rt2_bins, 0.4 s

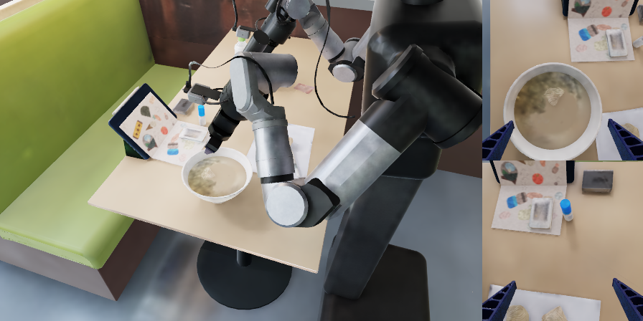R 438 -238 219, 55 20 -81, 16 -98 -13, 103. L 406 123 244, 51 -18 -84, -7 -98 17, 103. Camera 126 753 818, 23 -68 -69, -95 -31 0

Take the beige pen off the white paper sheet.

0 70 106 114 132 157 129 0 83 71 108 123 150 129 0
